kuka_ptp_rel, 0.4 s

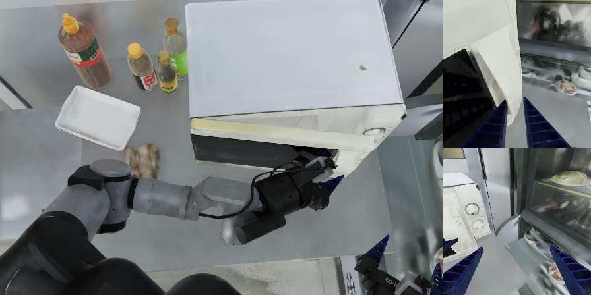R joints 10 -20 5 -136 -9 39 -82, 441 -220 243, 96 15 -24, 16 -99 4, 103. L joints -34 26 -50 -97 -21 42 28, 516 -15 150, 86 -37 -34, -40 -92 0, 25. Camera 138 9 1124, 24 21 -95, 66 -76 0

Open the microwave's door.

L: PTP_REL {A1 4.23, A2 10.92, A3 -6.69, A4 -13.41, A5 5.66, A6 -9.34, A7 6.01}
L: GRIP(23.5)
